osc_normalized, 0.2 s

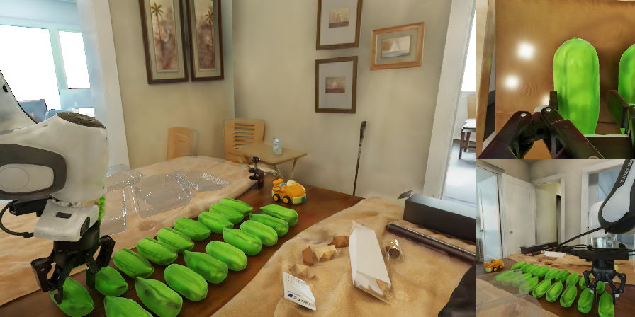R 286 138 39, -13 19 -97, 98 18 -10, 56. Camera 201 -448 435, 64 72 -27, 75 -66 -2

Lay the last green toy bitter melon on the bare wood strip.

[0.012, -0.017, 0.241, 0.000, 0.000, 0.000, -0.31]
